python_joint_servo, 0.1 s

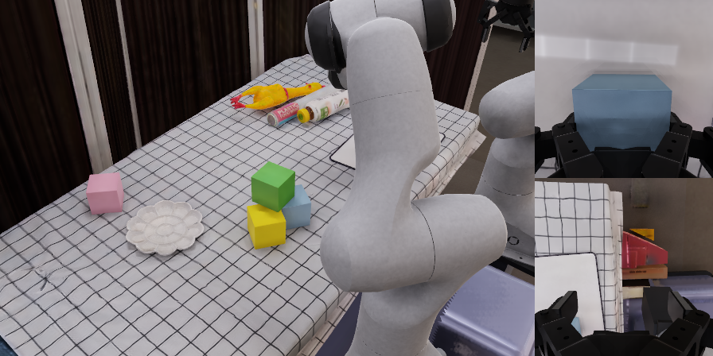R joints -20 -47 -34 -150 -25 107 7, 170 -545 307, 0 0 -100, -100 -2 0, 85. L joints -36 39 -25 -104 23 138 -33, 338 -303 49, 0 0 -100, -100 -9 0, 65. Camera -173 759 840, 51 -60 -62, -76 -65 0
right.servo_j([-0.355, -0.823, -0.600, -2.627, -0.444, 1.869, 0.116])
right.gripper.move(0.085)
left.servo_j([-0.620, 0.684, -0.439, -1.810, 0.409, 2.404, -0.578])
left.gripper.move(0.065)

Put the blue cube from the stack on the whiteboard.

right.servo_j([-0.356, -0.822, -0.600, -2.627, -0.444, 1.870, 0.115])
left.gripper.move(0.031)
